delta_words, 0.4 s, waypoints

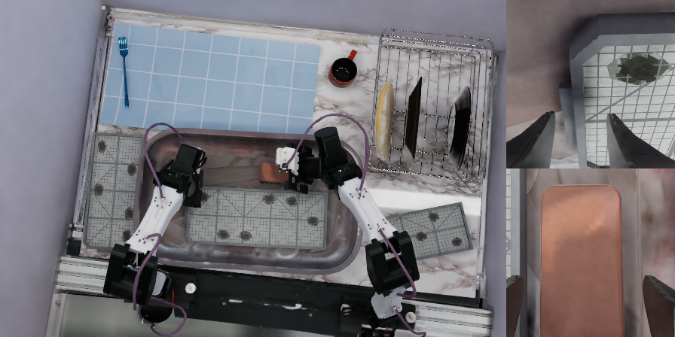R 82 1436 192, -82 57 5, 7 1 100, 71. L -180 1460 114, 2 100 6, 100 -2 -6, 33. Camera 1505, 0 99 14, 100 0 0

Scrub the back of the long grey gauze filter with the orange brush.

R left 3 down 26 tipnear 1 tipright 1 open 1 L left 2 down 20 tipaway 0 open 1
